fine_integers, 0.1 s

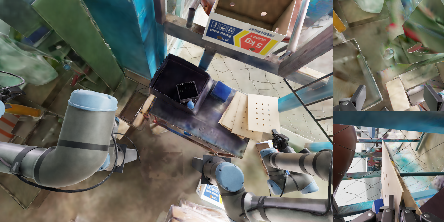R 256 -607 668, 88 27 -38, -37 -11 -92, 8. L 220 704 887, 34 9 -94, 72 -67 19, 88. Camera 80 -9 1626, 22 3 -97, 12 -99 0
25623,-60659,66785,-16534,12276,-8185,809,22003,70418,88681,27663,12511,5395,8758

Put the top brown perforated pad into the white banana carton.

25253,-60798,68401,-16484,12225,-8233,33,22009,70425,88697,27669,12514,5394,8760
